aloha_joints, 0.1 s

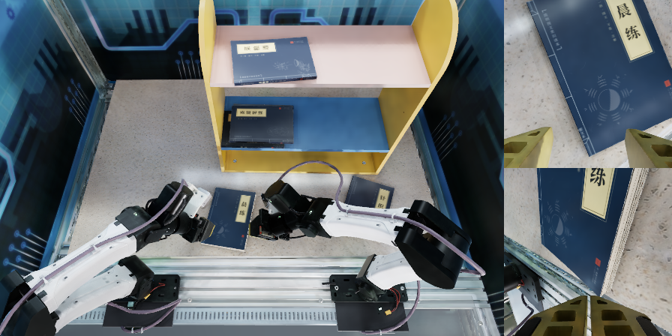R joints 55 81 36 -8 -23 62, 135 4 64, 0 68 -74, 1 -74 -68, 0. L joints -40 50 28 -36 6 -11, 162 148 78, 33 -41 -85, -55 -82 18, 49. Camera -167 -3 945, 50 1 -86, 0 -100 -1
[-0.689, 0.869, 0.488, -0.635, 0.107, -0.184, 0.53, 0.958, 1.409, 0.627, -0.144, -0.400, 1.088, 0.00]

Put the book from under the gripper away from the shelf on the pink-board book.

[-0.750, 0.721, 0.399, -0.585, 0.069, -0.459, 0.47, 0.976, 1.446, 0.589, -0.084, -0.396, 1.093, 0.00]
